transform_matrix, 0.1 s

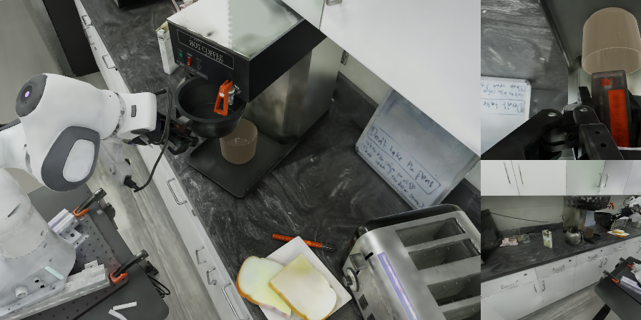R 396 -123 240, 71 -4 -70, 5 100 0, 26. Camera 129 -628 830, 41 50 -77, 77 -63 0
matrix: -0.701 0.051 0.711 0.396 0.035 0.999 -0.037 -0.123 -0.712 -0.001 -0.702 0.240; gripper: 0.026

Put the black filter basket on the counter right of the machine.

matrix: -0.700 0.022 0.714 0.423 0.020 1.000 -0.011 -0.144 -0.714 0.007 -0.700 0.224; gripper: 0.000
